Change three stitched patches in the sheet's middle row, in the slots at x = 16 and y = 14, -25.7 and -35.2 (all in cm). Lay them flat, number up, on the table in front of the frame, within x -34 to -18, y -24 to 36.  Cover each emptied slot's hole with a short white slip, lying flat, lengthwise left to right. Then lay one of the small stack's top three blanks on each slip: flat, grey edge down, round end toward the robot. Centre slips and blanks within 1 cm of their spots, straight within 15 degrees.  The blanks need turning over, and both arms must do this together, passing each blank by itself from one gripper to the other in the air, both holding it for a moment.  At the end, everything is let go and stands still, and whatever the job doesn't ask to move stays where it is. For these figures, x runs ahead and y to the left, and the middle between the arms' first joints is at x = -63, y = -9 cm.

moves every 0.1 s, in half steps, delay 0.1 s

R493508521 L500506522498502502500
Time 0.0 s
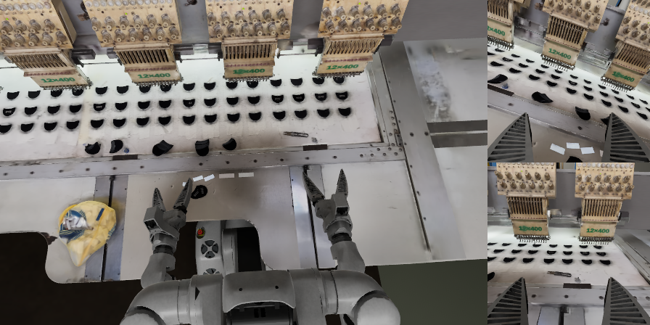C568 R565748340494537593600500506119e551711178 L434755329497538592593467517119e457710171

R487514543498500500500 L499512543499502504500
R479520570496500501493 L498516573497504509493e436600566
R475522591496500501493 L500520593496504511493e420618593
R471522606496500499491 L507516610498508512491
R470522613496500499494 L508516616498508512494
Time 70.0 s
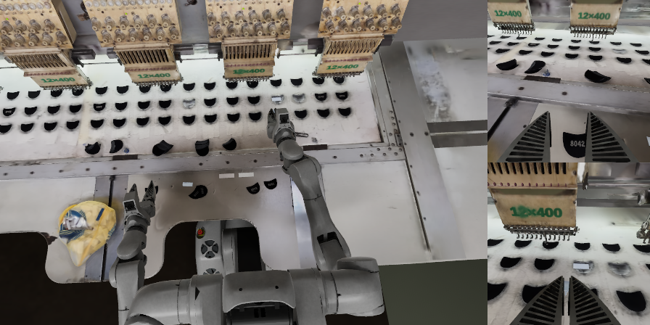C568 R529777419488555582599503512007e554748270 L398786338485557581598498520056e420725187

R565492558502506498500 L527500504502506502500
R541492538 L517496503
R539490538 L527500502500504500505
R551494548502504502500 L543500505500508500505
R565494558502506500500 L549500504502508502500
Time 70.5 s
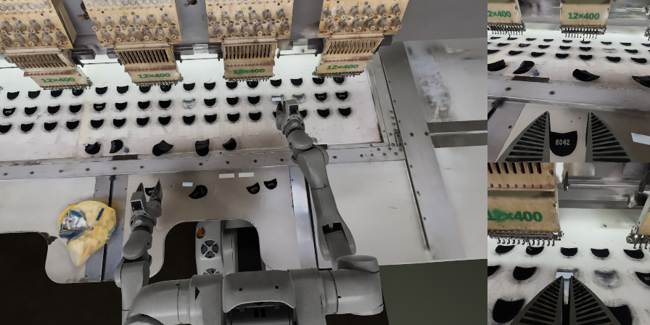C568 R539778429491556583599502510007e558745277 L406786339489556582599497515059e420725187

R541492538 L529500503
R541498536 L535500504502506502500
R548510545502504502500 L556500507502510502500
R554510546 L558500506502510500500
R543512539 L558502506502510502500
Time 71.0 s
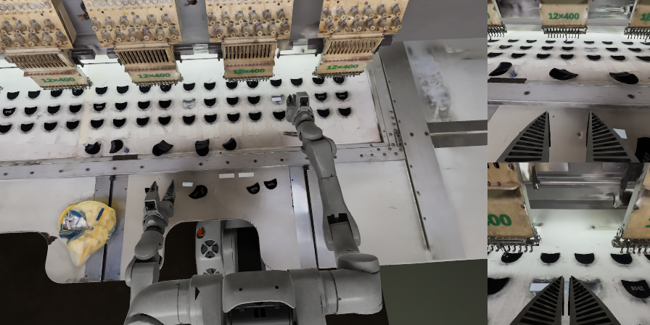C568 R550781438492556583600503507007e561742284 L419787341495555583600497508060e420725187

R540520534 L562506508504510501500
R535520529502504498500 L556508507504510501500
R526520522 L548524506502508502505
R517518519 L545536504500508502505
R513518516 L538534508502506502500
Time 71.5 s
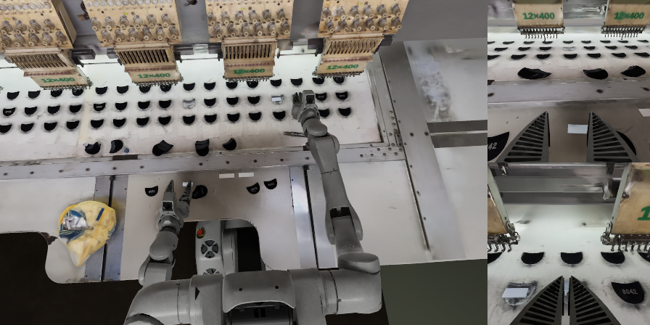C568 R557788444494556583600502505007e562740288 L435791342503553585600497498062e419726189

R515512514 L515516508
R512510512 L499502504
R510502510 L494498503
R505496507 L496498503
R505492505502500500514
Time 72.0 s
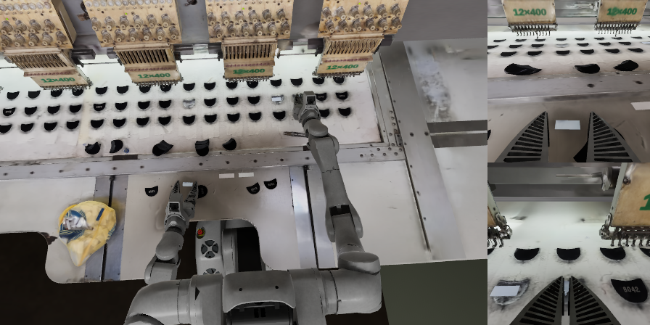C568 R559792446494556583600503505007e562739290 L438795343504552585600498497063e419727190

R505492505502500500505
R505494505
R505494503
R502496502
hold
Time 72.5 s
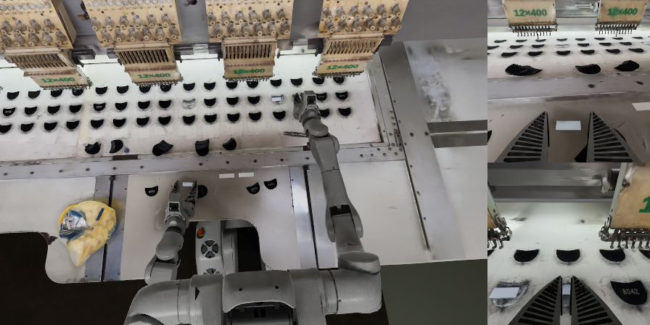C568 R559791446494555583600502505012e562739290 L438795343504552585600498497063e419727190

hold
hold
hold
R502496500500500500518
R502494500500500500518
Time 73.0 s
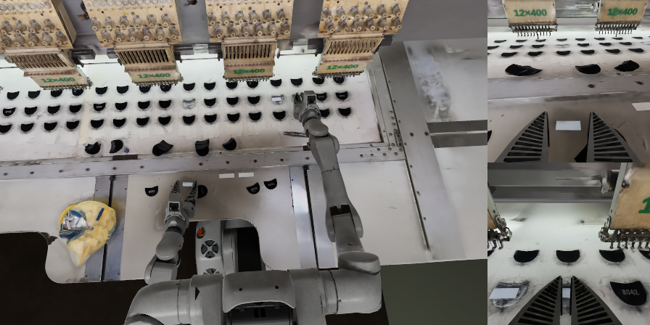C568 R559790446494555583600502505016e563739290 L438795343504552585600498497063e419727190

R501490492500500500538
R500484486500500500530
R502494486498500500515
R501502484498500500514
R501500482498500500513e494508487
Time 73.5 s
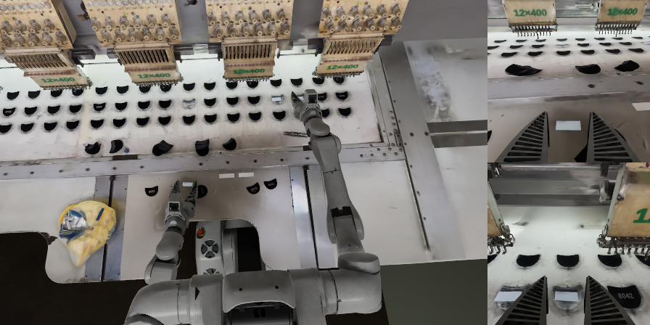C568 R559786445494554584600502506060e563740288 L438795343504552585600498497063e419727190

R501502482498500500507e494508487
R491504483
R493504485
R498504486
R500504486
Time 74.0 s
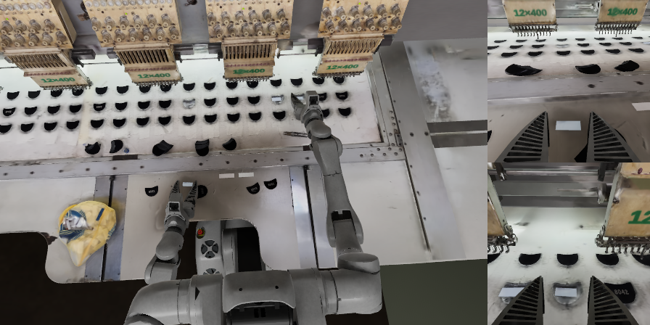C568 R560785442494554584600502506069e563741286 L438795343504552585600498497063e419727190

R500504486
R500506490
R501506494
R499506496
R499506496
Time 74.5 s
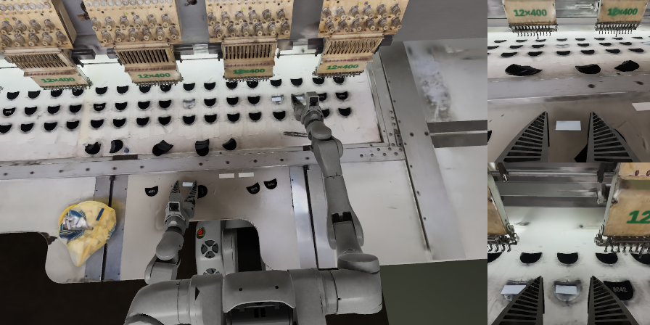C568 R560784441494554584600502506069e563742285 L438794343504552585600498497063e419727190

R499506496
R499506496
R499506496
R499504496
hold
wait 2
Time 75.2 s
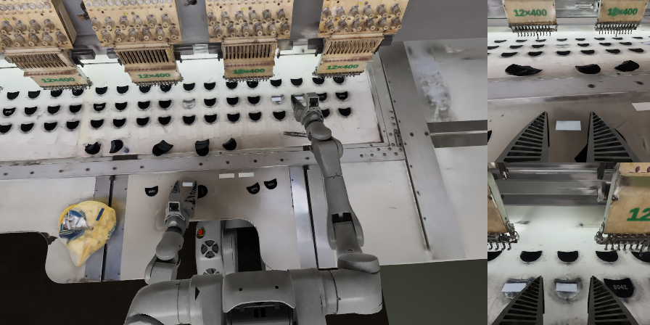C568 R559785440494555583600502506069e563742284 L438794343504552585600498497063e419727190

hold
L500500500500500500466
L500500500500500500466
L500500500500500500484
hold
hold
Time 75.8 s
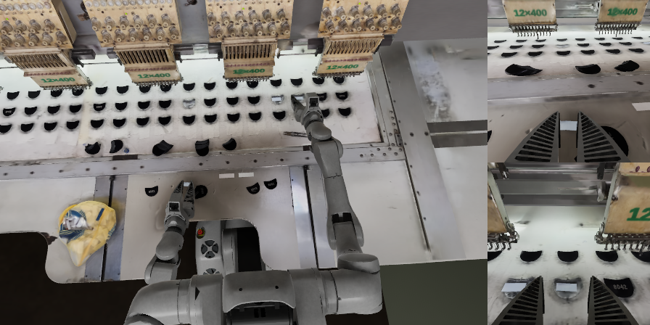C568 R559785440494555583600502506069e563742284 L438794343504552585600498497027e419727190

hold
hold
L498502500
L498504498498502500500
L498506498
L502510498
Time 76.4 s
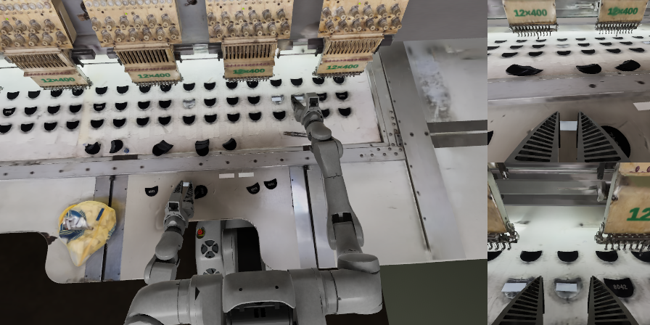C568 R559785440494555583600502506069e563742284 L437795343504552585600499496027e418727191

L504510497
L504506499
L504504499
L504504499
L504506499
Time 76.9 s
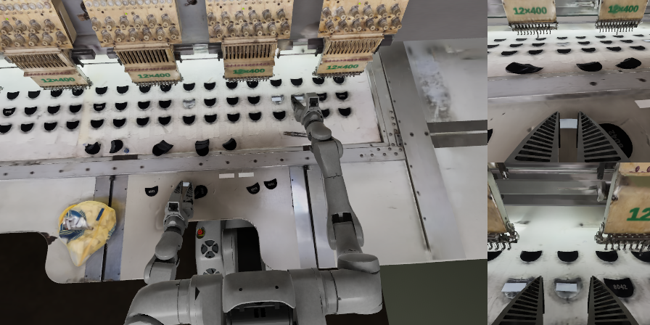C568 R559785440494555583600502506069e563742284 L437796343504553585600499496027e418727191

L504506499
L500500500
hold
hold
L504502499
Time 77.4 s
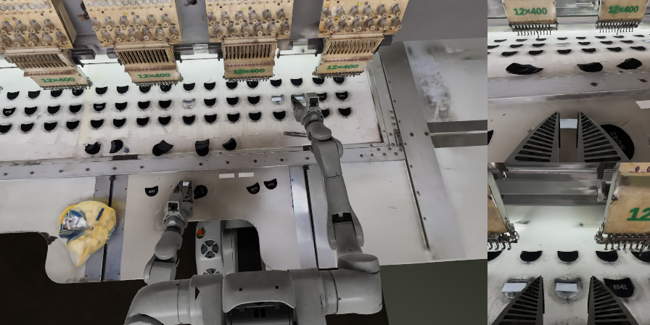C568 R559785440494555583600502506069e563742284 L437796343504552585600499496027e418727191

L504502499
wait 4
L500502500
hold
hold
L500502498500498502495
L500502498500498502495
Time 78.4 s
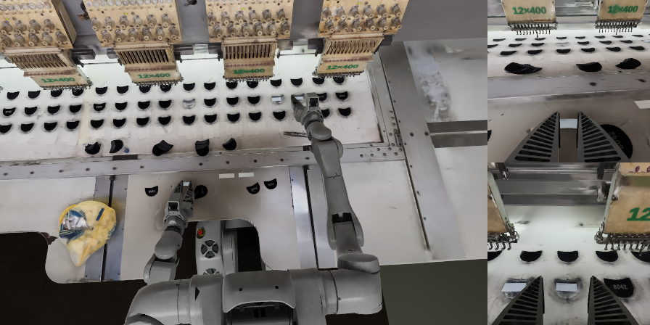C568 R559785440494555583600502506069e563742284 L437796343504553585600498496027e418727191

L498502500500500500495
L496502499500500500495
L498502498500500500495
L500502500500500500495
L500502500500500500495
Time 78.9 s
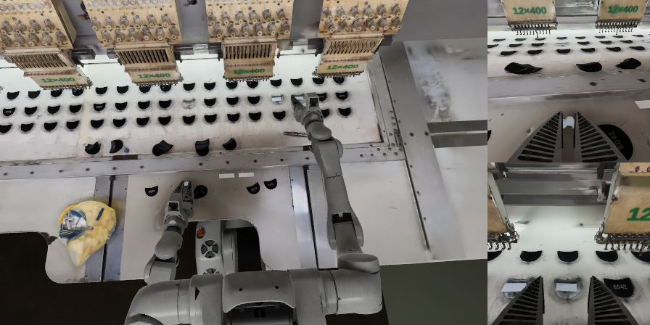C568 R559785440494555583600502506069e563742284 L437796343504553585600498496017e418727191

L500500500500500500495
L500500498500500500495
L500500498500500500495
L500500500500500500495
L500500500500500500495
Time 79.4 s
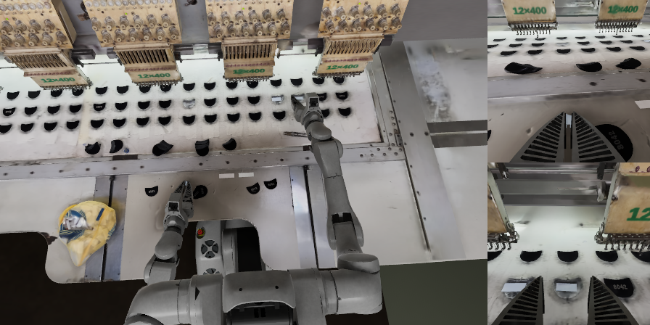C568 R559785440494555583600502506069e563742284 L437796343504552585600498496008e418727191

L500500500500500500495
L500500500500500500495
L500490498500500500509
L499478496
L501460494
L503450491
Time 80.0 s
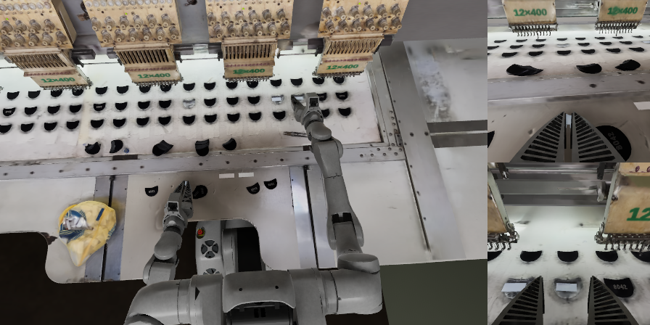C568 R560785440494555583600502506069e563742284 L437793343504553585600499496008e418726190

L503468493
L502490498
hold
hold
hold
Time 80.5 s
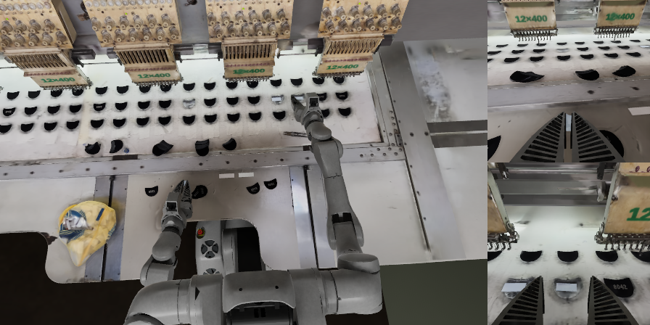C568 R560785440494555583600502506069e563742284 L437789342504553585600499496008e418725189

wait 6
L500480510
L499462520
L497456545
L499458563502498502500
L497462563
L499472567502498500500
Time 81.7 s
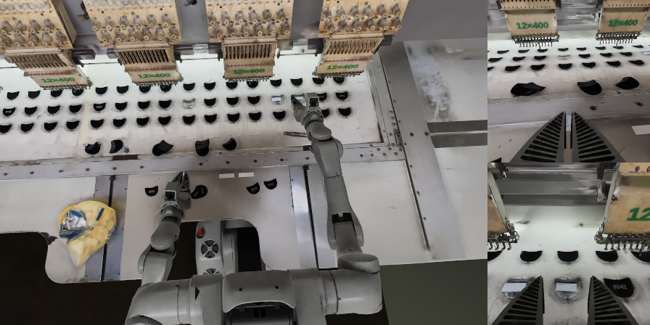C568 R560785440494555583600502506069e563742284 L437781350503553585600499497008e418731197

L498482573
L497484580502498500500
L497488551
L498492551
L499500565500498500500
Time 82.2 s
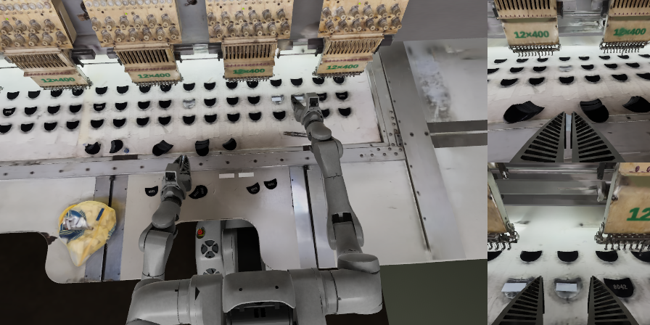C568 R560785440494555583600502506069e563742284 L436778365502553585600499498008e418740214

L497496580
L498492551
L497492551502498500500
L497500565
L497496578502496500500
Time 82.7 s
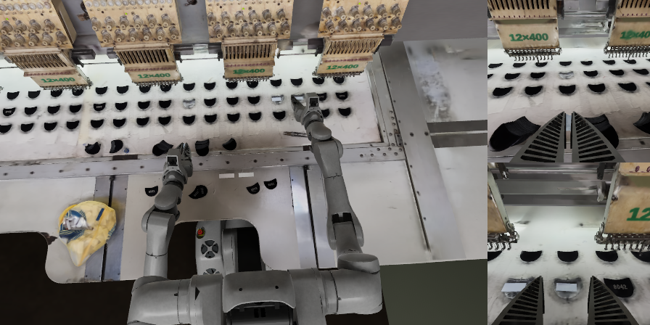C568 R560785440494555583600502506069e563742284 L436778379501553585600498499008e419745229

L496494549
L494494550
L493498564
L493494578
L493494552
